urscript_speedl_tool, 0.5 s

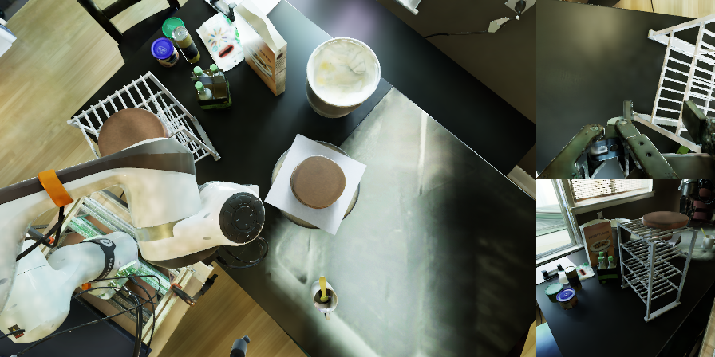R -200 649 28, -45 89 12, -66 -42 62, 50. Camera 968, -4 99 11, 100 4 0

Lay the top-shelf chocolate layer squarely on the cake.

speedl(in_tool([-0.004, 0.068, 0.026, -0.65, -0.23, 0.04]), a=5)
rq_move(110)
